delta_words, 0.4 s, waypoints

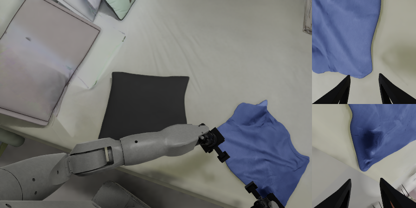R 471 1003 -20, 48 87 6, 73 -44 51, 45. L 281 1014 248, 48 88 6, -74 44 -51, 44. Base. Camera 1109, 0 91 41, 100 0 0

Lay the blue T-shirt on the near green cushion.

R right 5 down 42 near 1 tipnear 2 cw 2 tipleft 1 open 1 L right 6 down 42 away 11 tipleft 1 open 1 B500500500
